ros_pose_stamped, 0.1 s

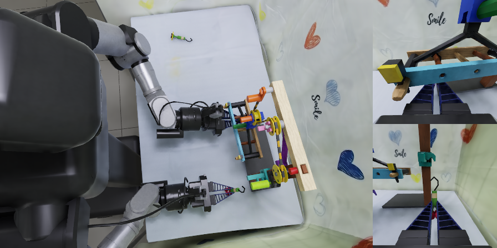R 409 -188 107, 100 1 0, 1 -100 4, 13. L 481 63 118, 99 -8 -13, -8 -100 0, 12. Camera 254 -169 970, 3 27 -96, 99 -12 0
right_pose: {position: {x: 0.4089, y: -0.1880, z: 0.1073}, orientation: {x: 0.707, y: 0.015, z: 0.707, w: 0.011}}
right_gripper: {position: 0.0126}
left_pose: {position: {x: 0.4809, y: 0.0631, z: 0.1183}, orientation: {x: 0.751, y: -0.030, z: 0.659, w: 0.025}}
left_gripper: {position: 0.0122}

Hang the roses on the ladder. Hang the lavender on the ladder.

right_pose: {position: {x: 0.4089, y: -0.1880, z: 0.1072}, orientation: {x: 0.707, y: 0.015, z: 0.707, w: 0.011}}
right_gripper: {position: 0.0000}
left_pose: {position: {x: 0.4805, y: 0.0628, z: 0.1177}, orientation: {x: 0.751, y: -0.030, z: 0.659, w: 0.026}}
left_gripper: {position: 0.0332}
